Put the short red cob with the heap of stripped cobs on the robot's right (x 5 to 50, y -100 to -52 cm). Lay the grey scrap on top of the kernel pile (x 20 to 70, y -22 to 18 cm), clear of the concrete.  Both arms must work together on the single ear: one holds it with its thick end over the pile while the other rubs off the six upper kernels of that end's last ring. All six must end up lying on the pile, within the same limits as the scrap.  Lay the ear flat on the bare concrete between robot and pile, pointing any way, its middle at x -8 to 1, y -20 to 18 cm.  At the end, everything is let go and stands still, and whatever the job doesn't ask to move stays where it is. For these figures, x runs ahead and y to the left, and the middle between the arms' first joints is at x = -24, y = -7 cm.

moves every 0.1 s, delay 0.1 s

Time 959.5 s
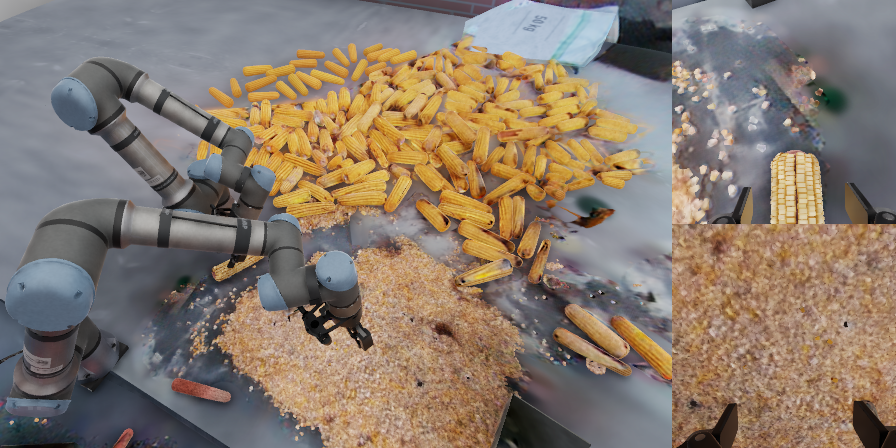C547 R506737374511599510440499580088 L407759449454582466441500580072

L494523496
L493524496
L494520496
R500500500500500499460 L495517497
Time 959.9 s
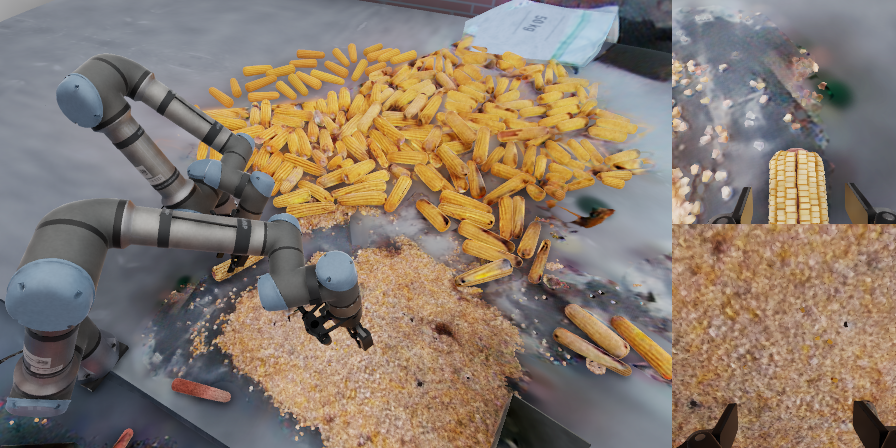C547 R506737374511599510440499580088 L406764449454582466441500580072

R500500500500500499460 L496514497
R500500500500500500460 L496512498
L496511498
R500500500500500500460 L497508498
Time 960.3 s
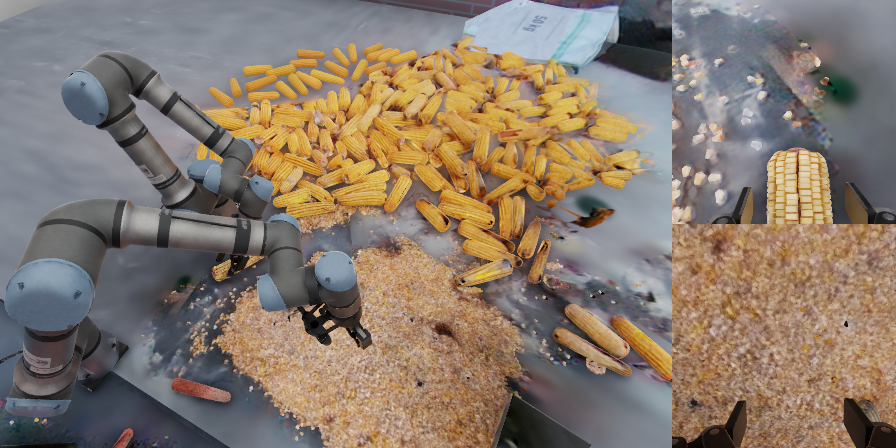C547 R506737374512599510440499580069 L405768448454582466441500580072

R500500500500500500471 L498505499
R500500500500500500485 L499503499500500500460
R500500500500500500486 L499501499500500500460
R500500500500500500493 L499501500500500500460
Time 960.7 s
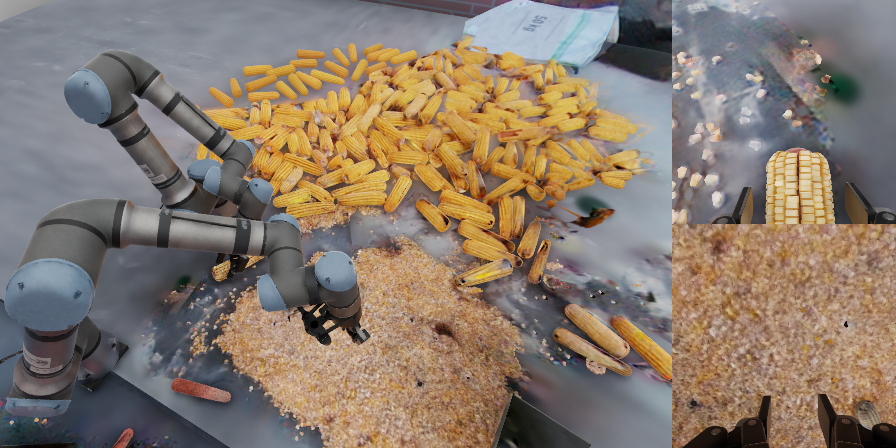C547 R506737374512599510440499580037 L405769448454582466441500580072

hold
L499500500500500501460
L499500500500500500460
L499500500500500500460
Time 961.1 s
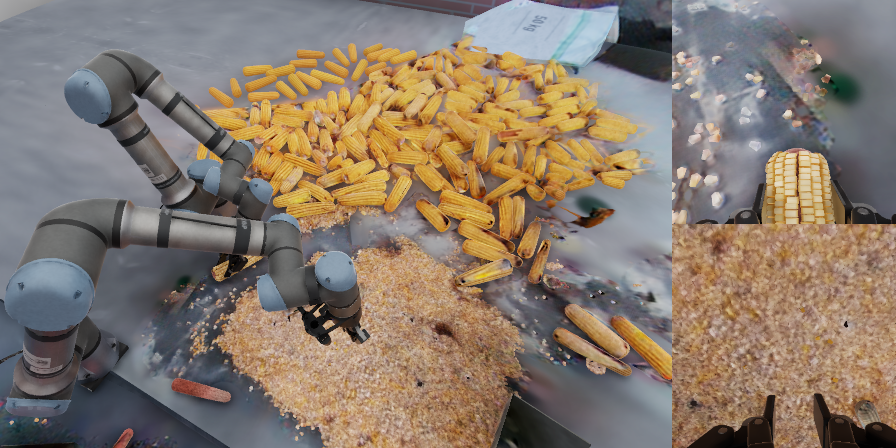C547 R506737374512599510440499580033 L405770448454582466441500580050

L500500500500500500460
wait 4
L501494500
L501488499
L502482499
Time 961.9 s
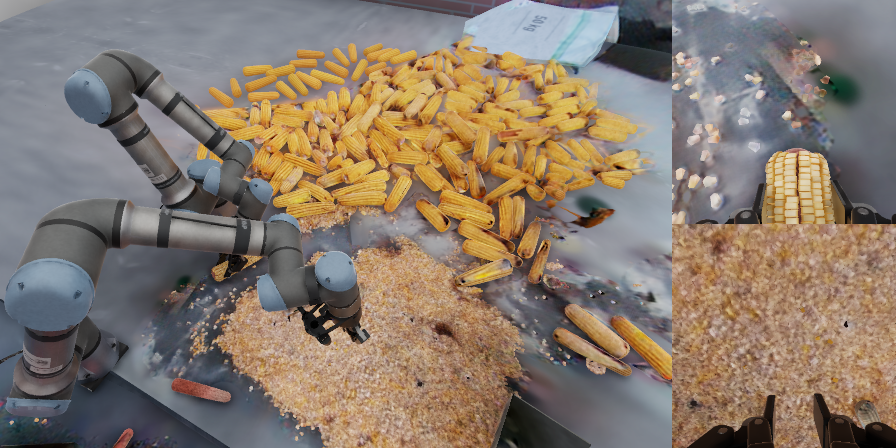C547 R506737374512599510440499580033 L405769448454582466441500580050

L503478499
L504476499
L504475498
L504475498
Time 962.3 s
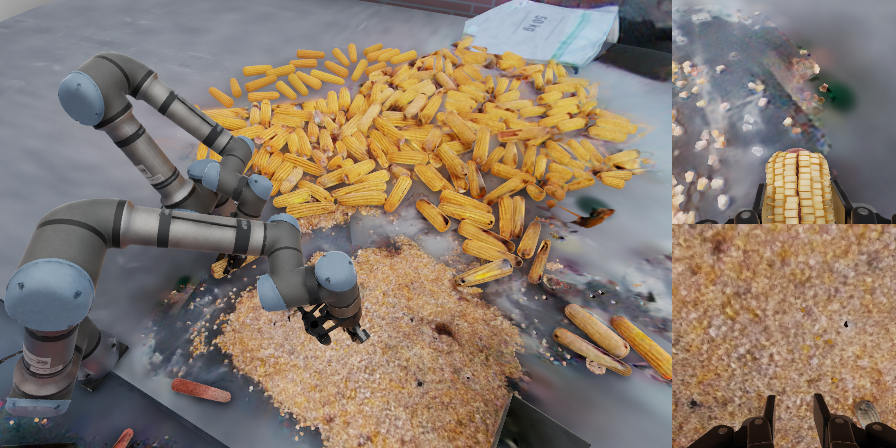C547 R506737374512599510440499580033 L405765448454582466441500580050

L503477498
L506480497
L509484496
L511487495
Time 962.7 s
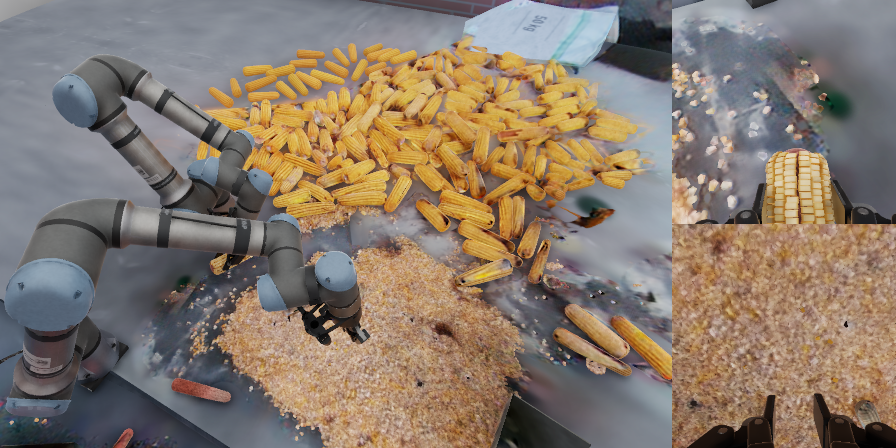C547 R506737374512599510440499580033 L406759447454582466441500580050

L512489494
L512491494
L512492494
L511493495
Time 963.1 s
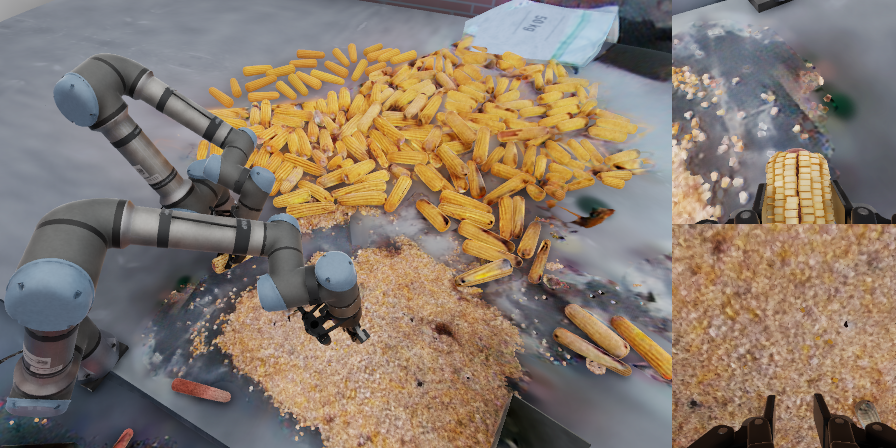C547 R506737374512599510440499580033 L408757446454582466441500580050

L510493495
L509494496
L508494496
L508495496
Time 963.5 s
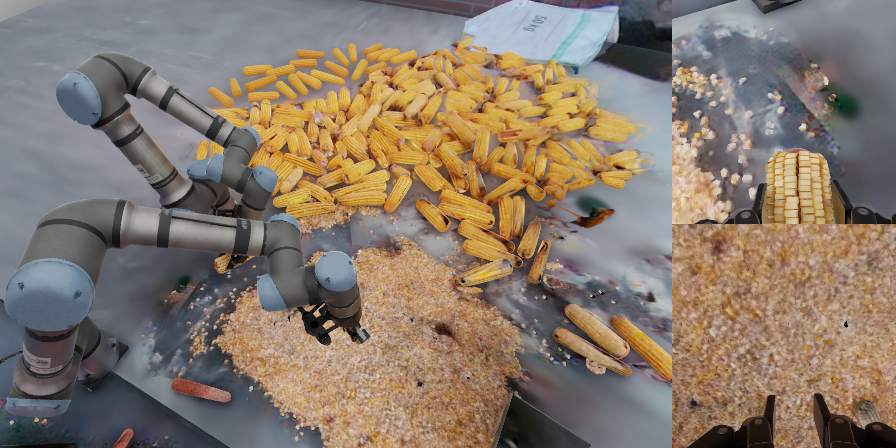C547 R506737374512599510440499580033 L410755445454582466441500580050

L507495497
L506496497
L506496497
L505497497
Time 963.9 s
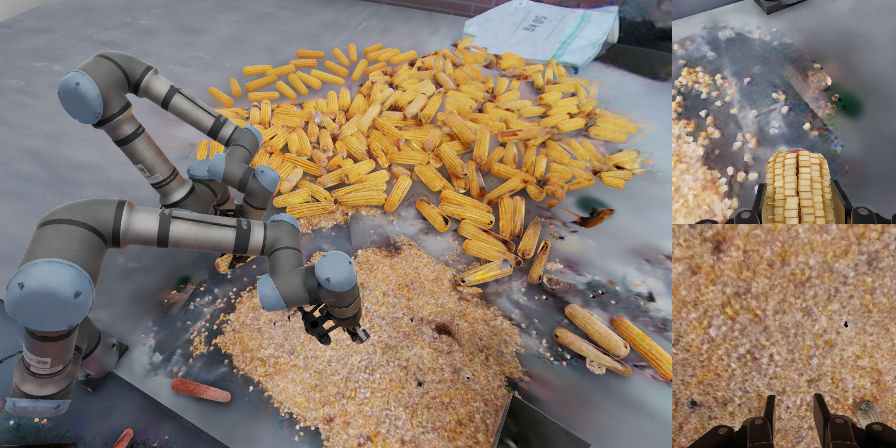C547 R506737374512599510440499580033 L412754444454582466441500580050

L505497498
L505497498
L505497498
L505497498
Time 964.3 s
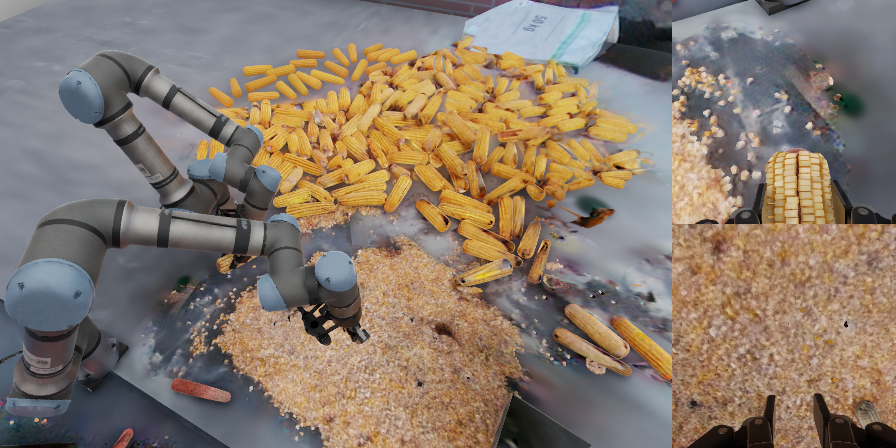C547 R506737374512599510440499580033 L413753444454582466441500580050

L504497498
L504497498
L504497498
L504497498
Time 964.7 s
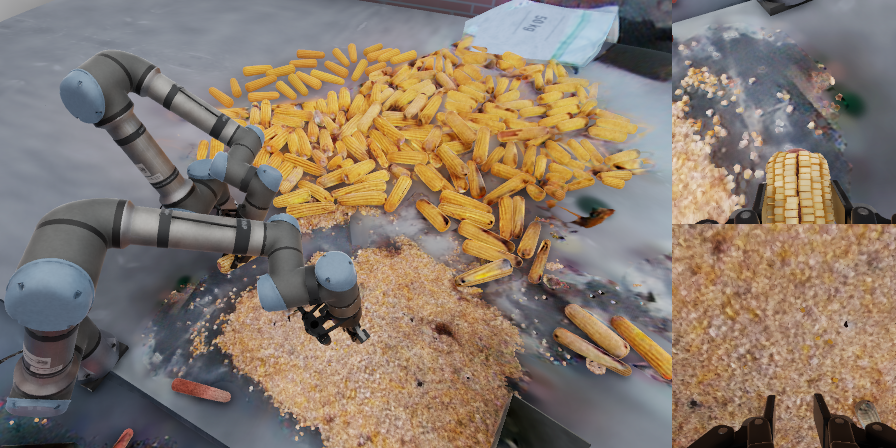C547 R506737374512599510440499580033 L414753443454582466441500580050

L504497498
L504498498
L503498498
L503499499
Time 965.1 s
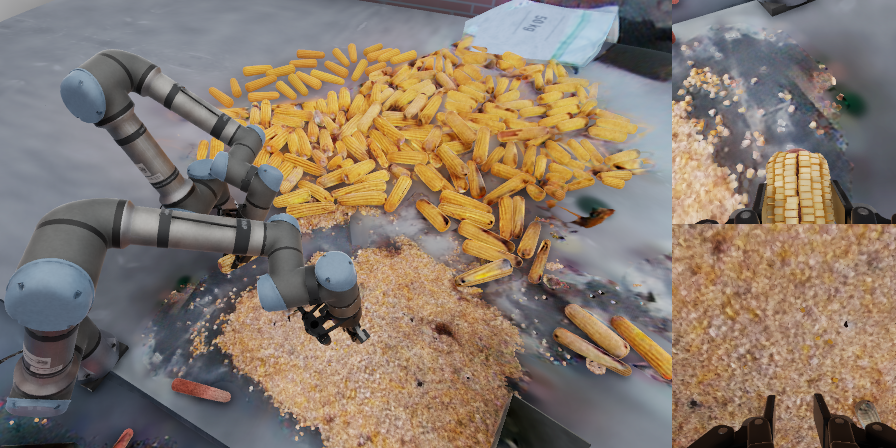C547 R506737374512599510440499580033 L414752443454582466441500580050

L502499499
L502499499
L502499499
hold
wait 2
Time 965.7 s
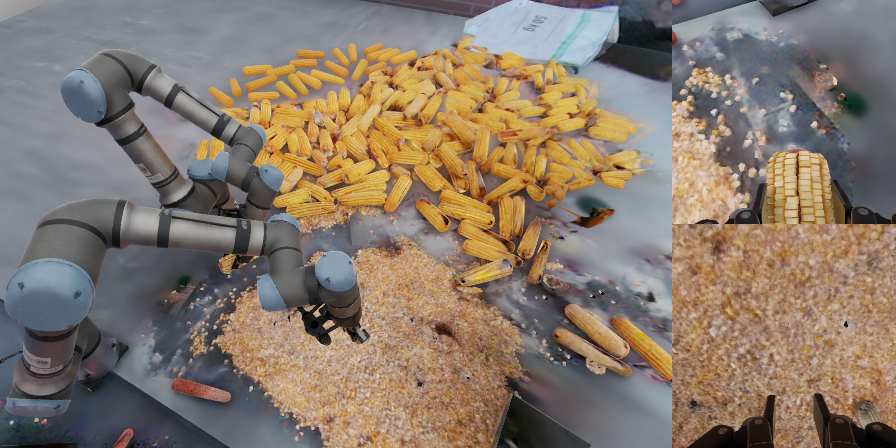C547 R506737374512599510440499580033 L415752443454582466441500580050

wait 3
L502499499
L511495497
L524488492
L540480486
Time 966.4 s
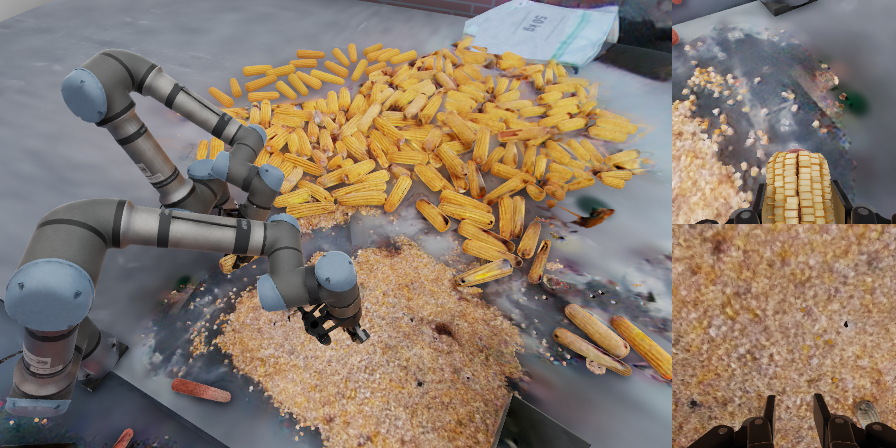C547 R506737374512599510440499580033 L416752442454582466441500580050

L557473480
L574469473
L589467467
L602467461
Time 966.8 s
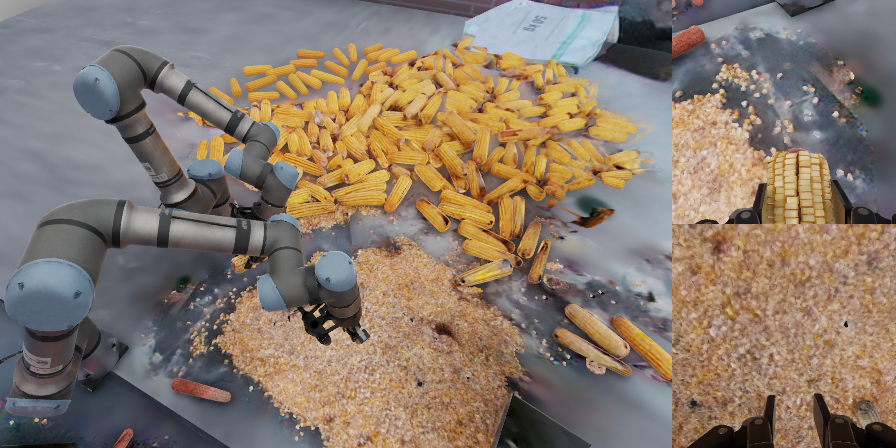C547 R506737374512599510440499580033 L428746438454582466441500580050

L613471455
L620476449
L594485459
L596491456
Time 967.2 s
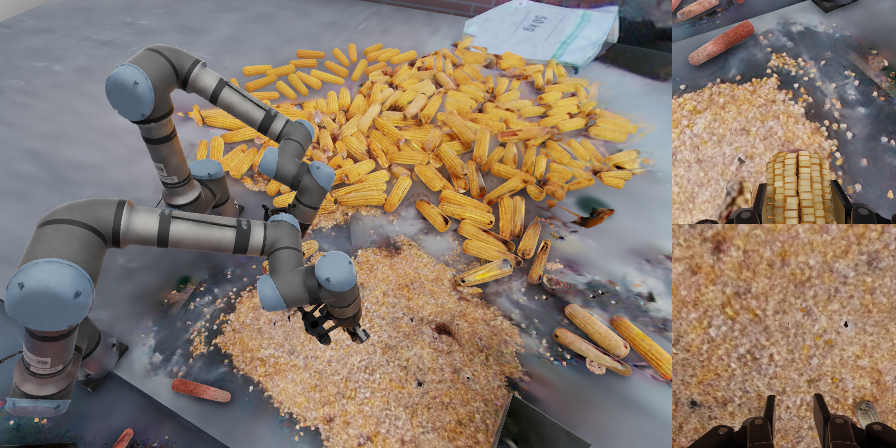C547 R506737374512599510440499580033 L455738427454582466441500580050

L599498453
L607505447
L612513442
L610521439
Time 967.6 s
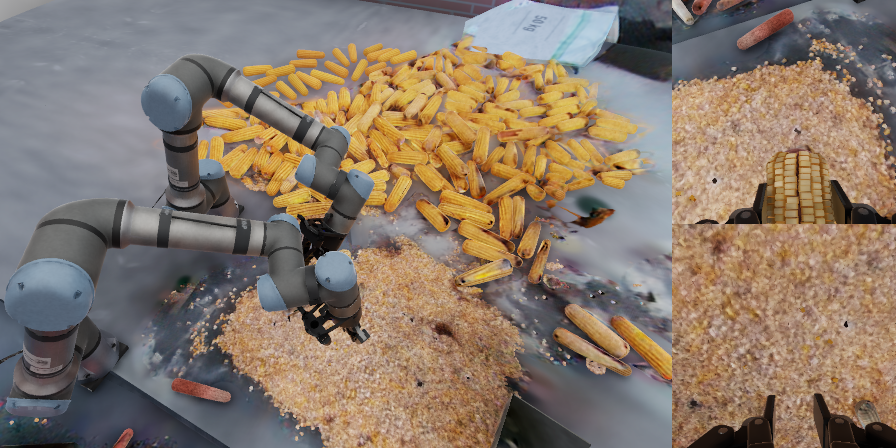C547 R506737374512599510440499580033 L479737416454582466441500580050

L604528440
L594534442
L583537447
L570538453
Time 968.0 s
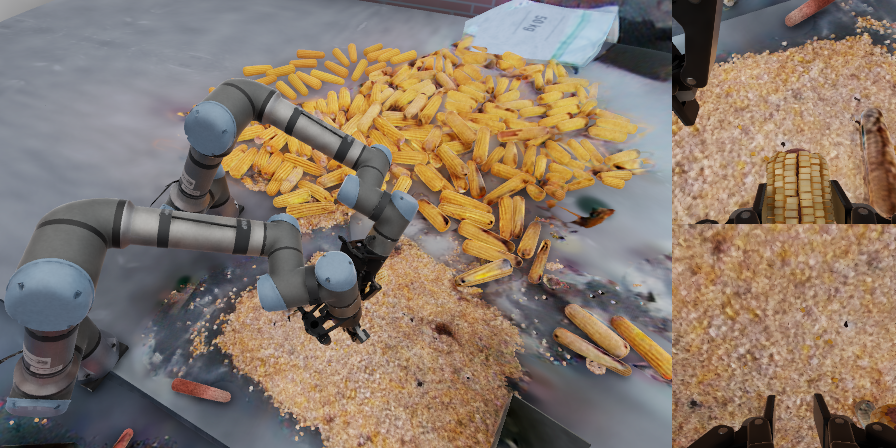C547 R506737374512599510440499580033 L505742401454582466441500580050

L558536460
L544531468
L531524477
L519516485
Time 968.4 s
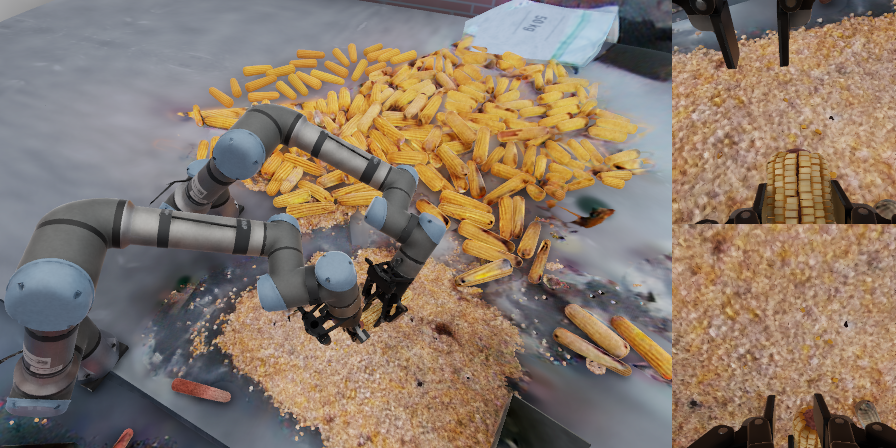C547 R506737374512599510440499580033 L520751391454582466441500580050

L510509491
L505505496
L502503498
hold
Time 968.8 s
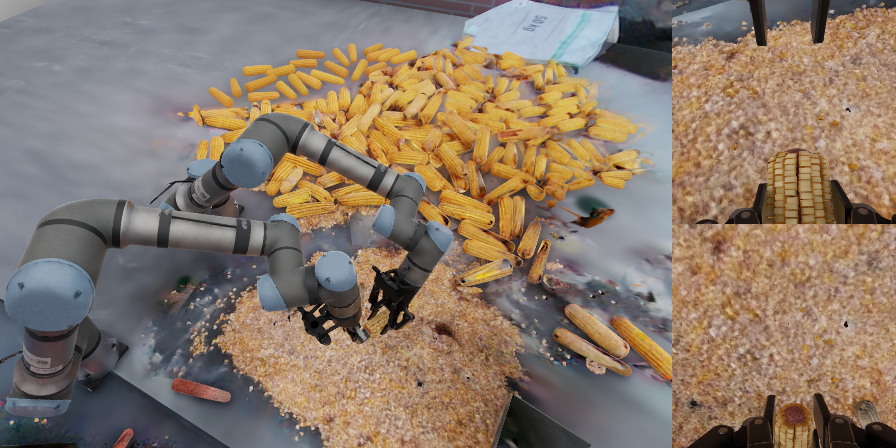C547 R506737374512599510440499580033 L523753388454582466441500580050

hold
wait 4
R504504501504499503500
R509507503508498506500
R513511504511497510500
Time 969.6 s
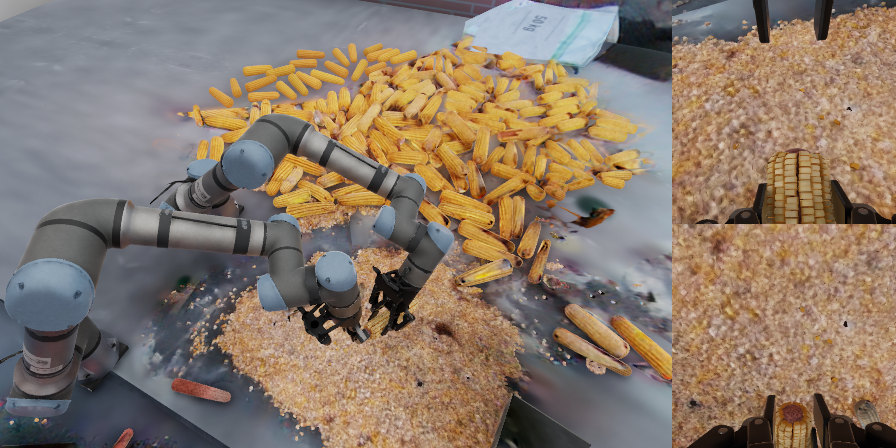C547 R506737375511599511440498580033 L523754388454582466441500580050

R512511503510498509500
R513512503511497510500
R514513504512497511500
R515514504513497512500
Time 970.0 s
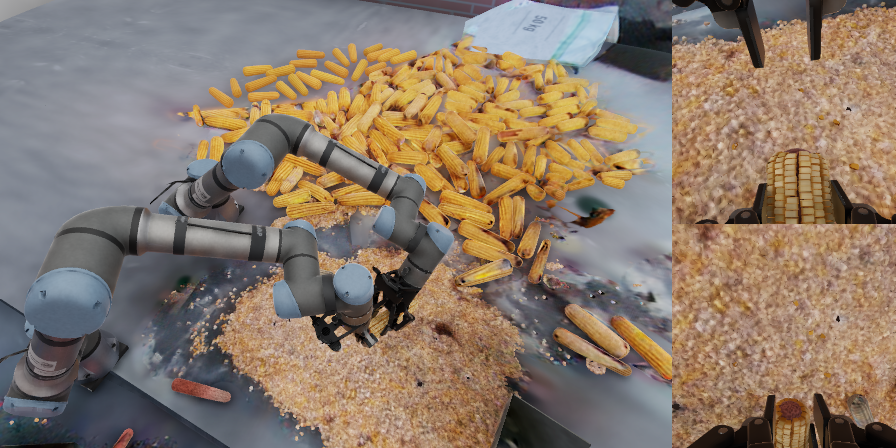C547 R509739375503598520439486578033 L523754388454582466441500580050

R513512504512497510500
R513512503512497510500
R512512503511497510500
R512511503511497509500
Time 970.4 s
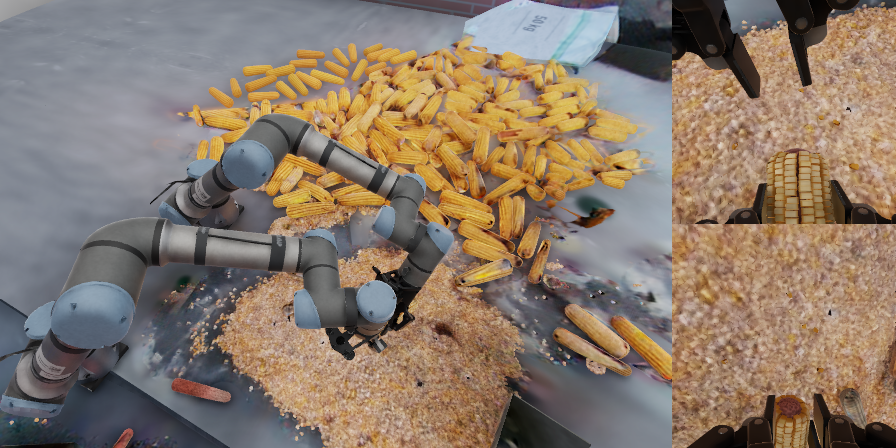C547 R512742377494595530439473574033 L523754388454582466441500580050

R512511503510497509500
R511510503509498508500
R509510503508498507500
R508510502507498506500
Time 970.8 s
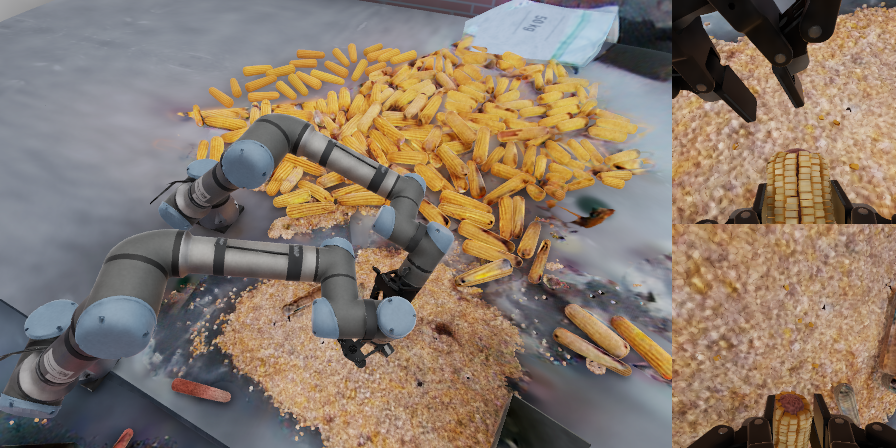C547 R515744377486592538439462570033 L523754388454582466441500580050

R507510502506499505500
R506509502505499505500
R505509501504499504500
R505508501504499504500
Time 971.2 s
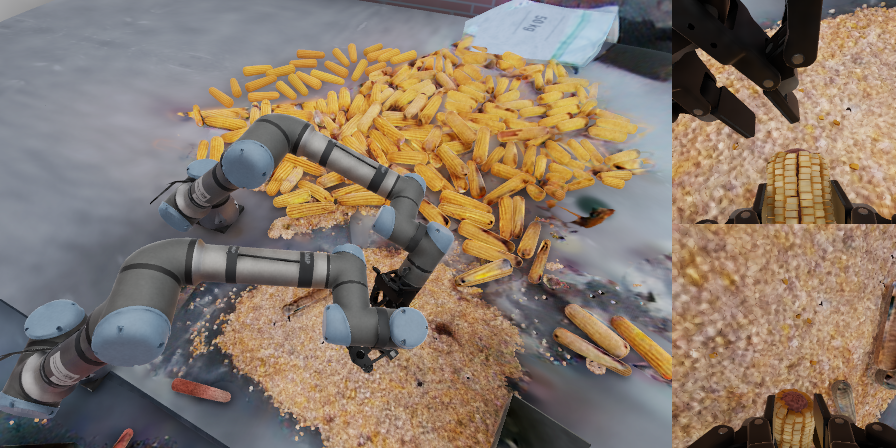C547 R517746378482589542440456567033 L523754388454582466441500580050

R504507501504499503500
R504507501503499503500
R503506501503499503500
R502506501
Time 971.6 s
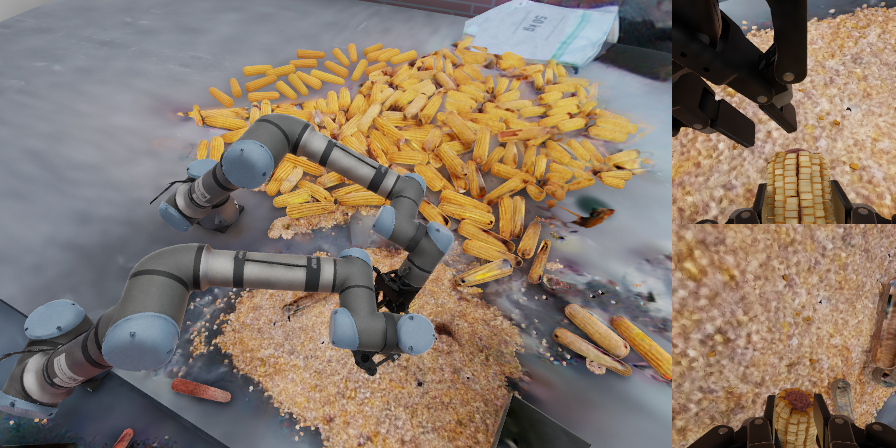C547 R518748378479587545441452565033 L523754388454582466441500580050

R501506500
R501506500
R501505500
R501505500
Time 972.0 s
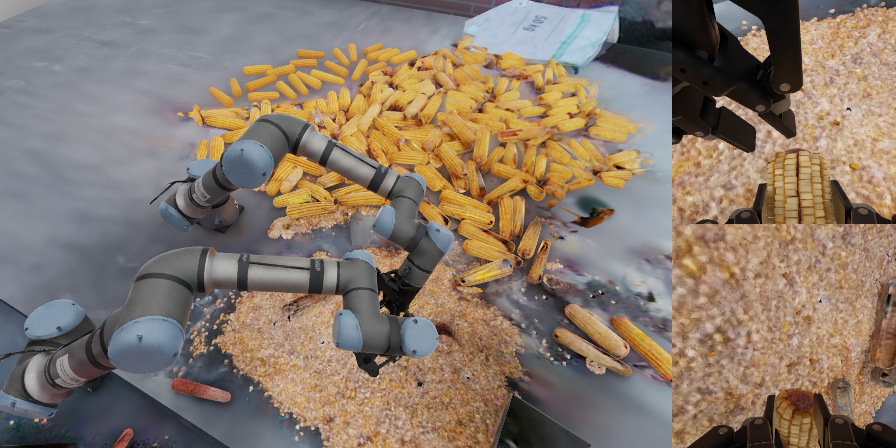C547 R518749379478586546441451564033 L523754388454582466441500580050

R501505500
R500505500
R500506501
R501506501
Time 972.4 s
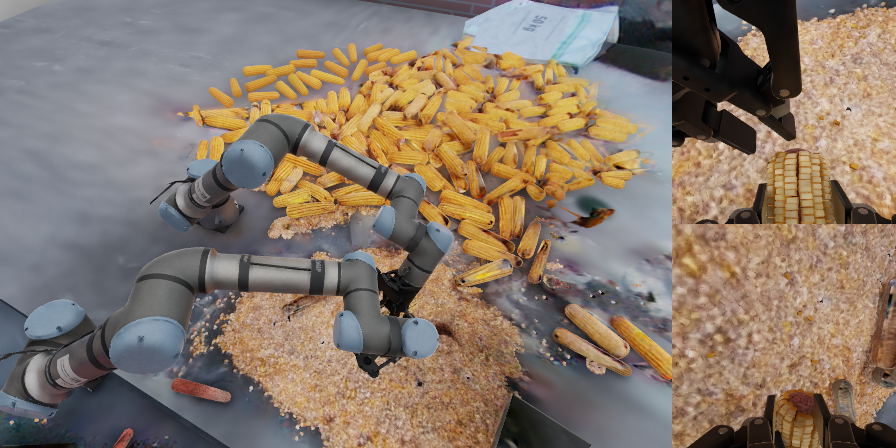C547 R519750379478586546441451564033 L523754388454582466441500580050

R500507501
R500506501
R500506501
R500505501
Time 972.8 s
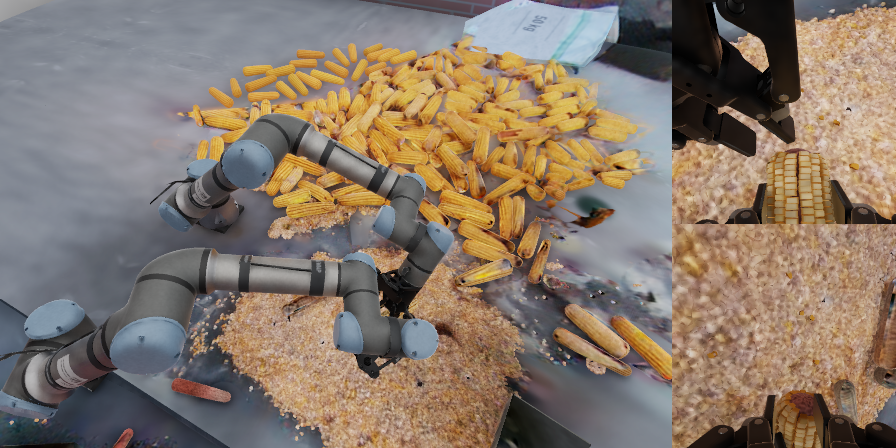C547 R519751379478586546441451564033 L523754388454582466441500580050

R500504501
R500503501
R500503501
R500502501
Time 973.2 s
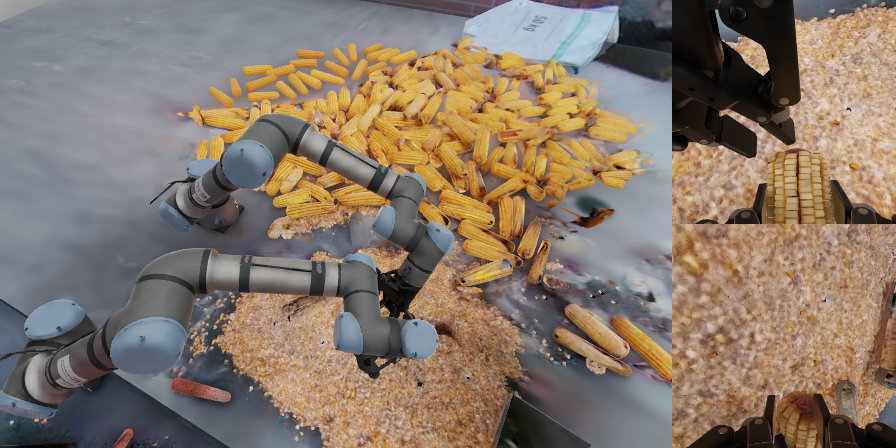C547 R519751379478586546441451564033 L523754388454582466441500580050

hold
hold
hold
hold
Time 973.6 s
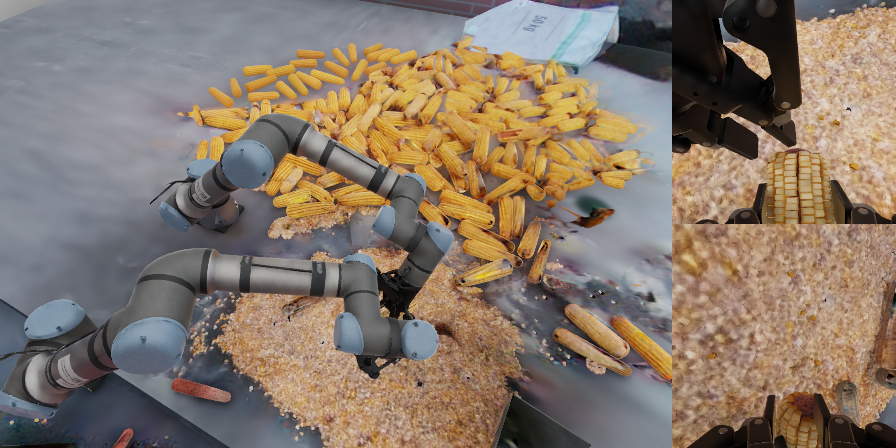C547 R519752379477586546442450564033 L523754388454582466441500580050

hold
R502502500499500499500
R504505500498500499500
R505507501
R504508501
R503506501
R502504501
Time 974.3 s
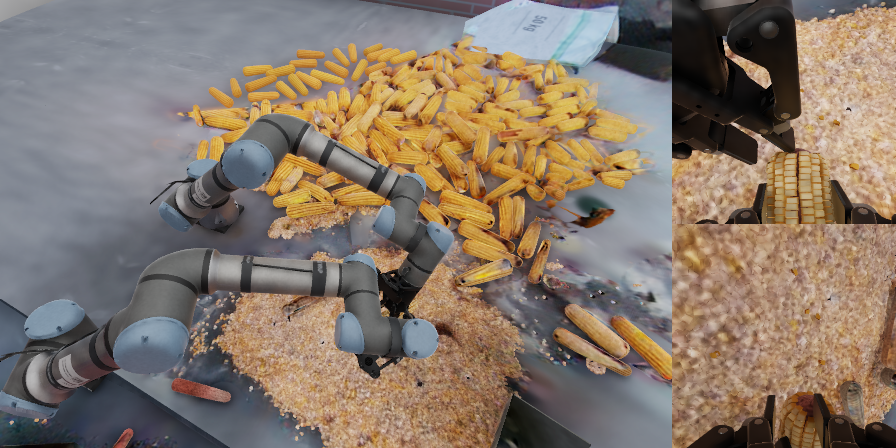C547 R520753379478587545441451565033 L523754388454582466441500580050

R502502499
R503502498
R503502497
R503503496
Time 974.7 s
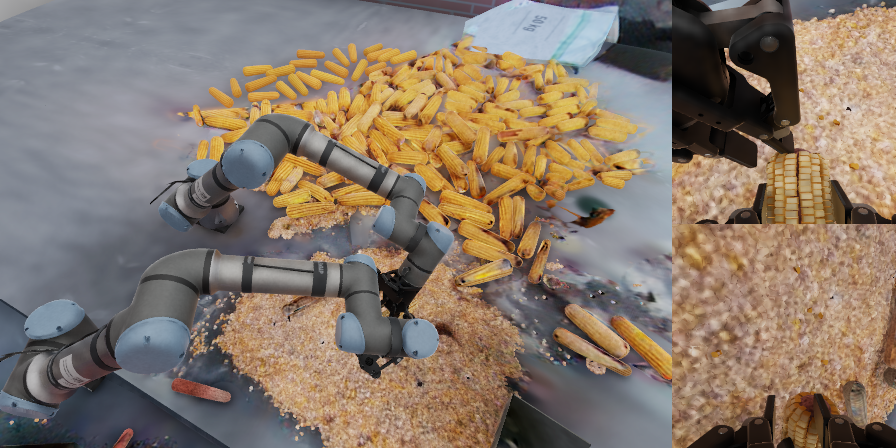C547 R520754380478587545441452565033 L523754388454582466441500580050

R503503495
R503503494
R503502493
R503502492
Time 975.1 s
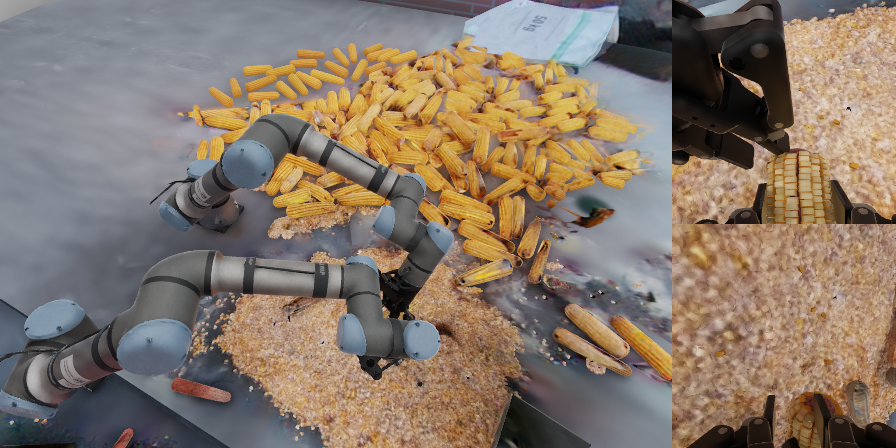C547 R521755379478587545441452565033 L523754388454582466441500580050

R502501492
R502500491
R501498489
R500497488
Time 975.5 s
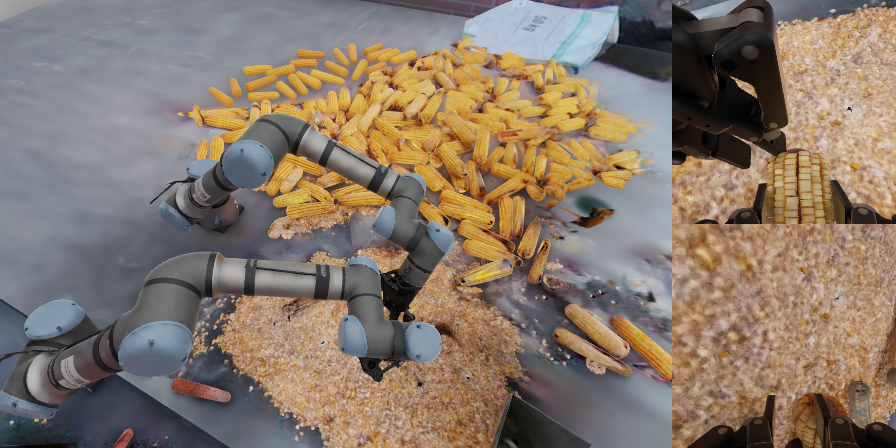C547 R521755378478587545441451565034 L523754388454582465441501580050

R496493489496501497500
R492488493494501495500
R489483496491502493500
R490483498491502494500
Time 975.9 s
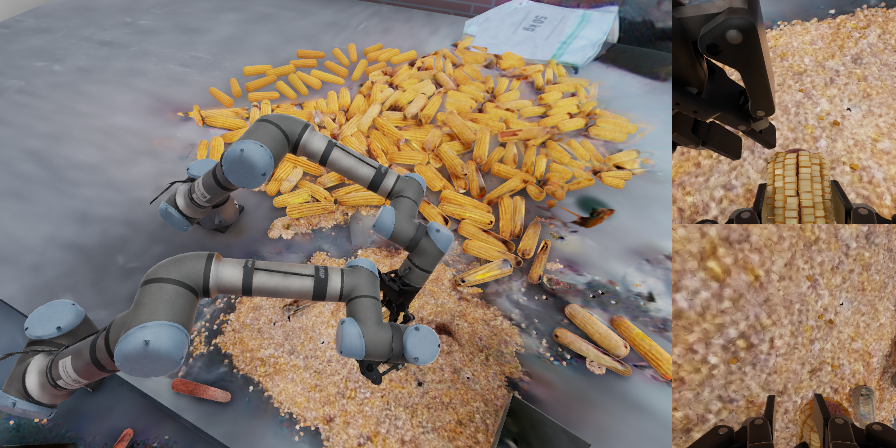C547 R520754375479588543441454566033 L523754388454582466441500580050

R489482500491502493500
R488482500490502493500
R487481500489503493500
R489483500490502494500
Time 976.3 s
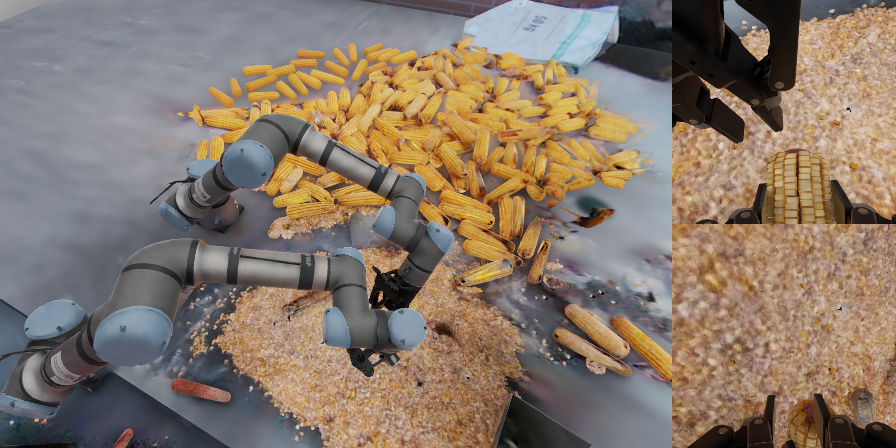C547 R518750375485592536440463571033 L523754388454582466441500580050

R488482500490503493500
R488481500490503493500
R487480500489503492500
R489482500491502493500
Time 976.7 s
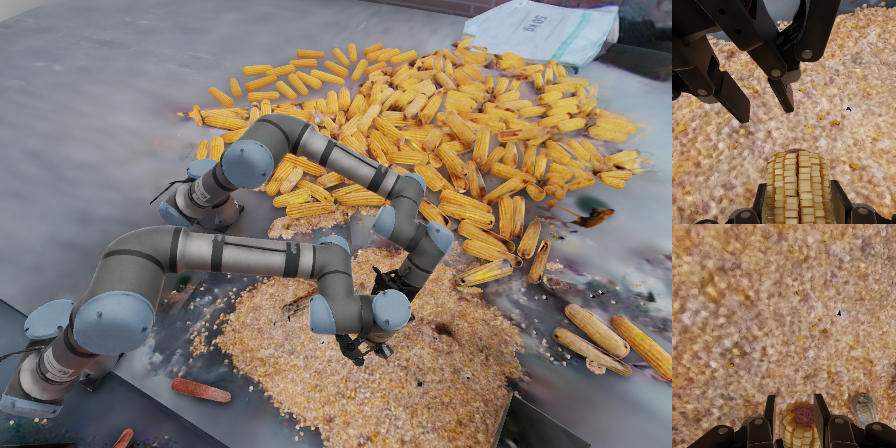C547 R515746375490596528440472575033 L523754388454582466441500580050

R488482500490502493540
R488481500490502493540
R487480500489502493540
R489482500490502494540
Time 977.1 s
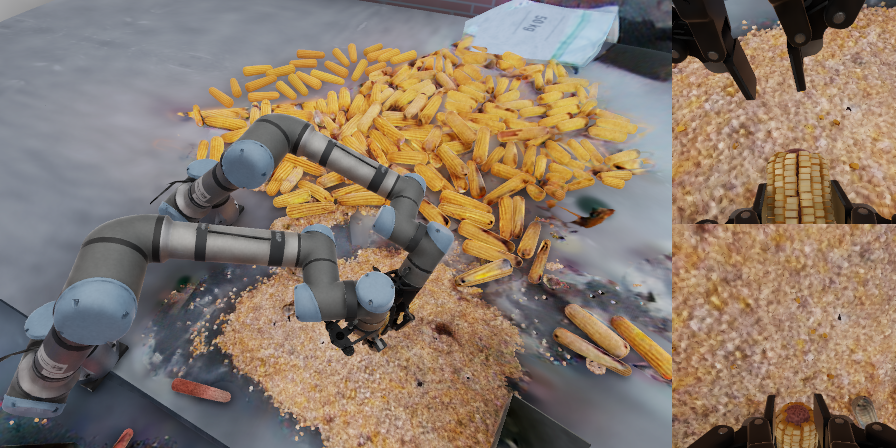C547 R512743376496598520440482578039 L523754388454582466441500580050

R489482500490502493540
R488481500490503493529
R487480500489503492515
R489482500491503493515
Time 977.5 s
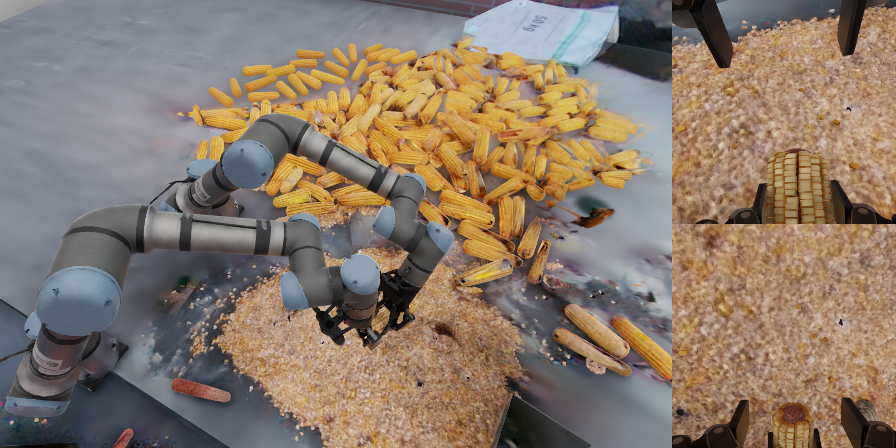C547 R509739376502599511441492580077 L523754388454582466441500580050

R492486500493502495507
R495491500496501497500
R497494500
R498496500
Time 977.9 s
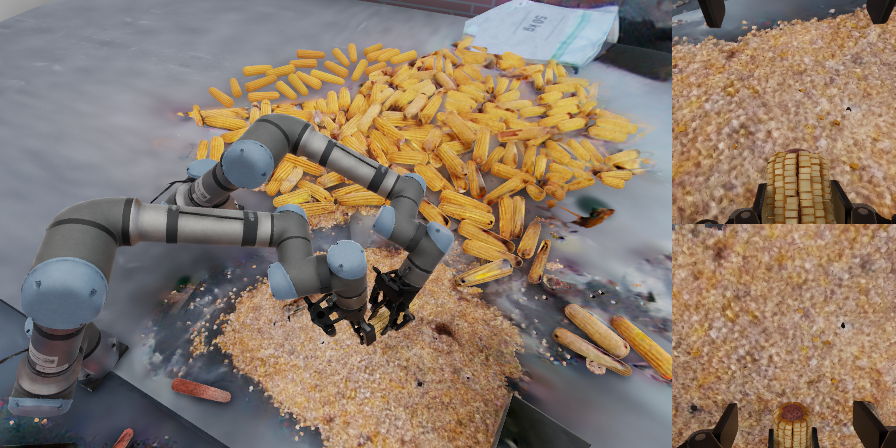C547 R507736376506600505442499581088 L523754388454582466441500580050

R499497500
R500498500
hold
hold
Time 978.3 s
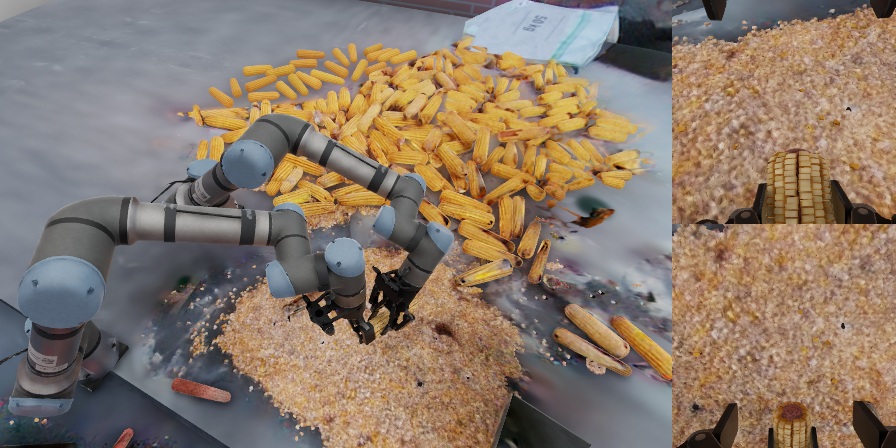C547 R506735376507600504442500581088 L523754388454582466441500580050

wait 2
L498498501
L494494506
L486488512
L477479520
L467472529
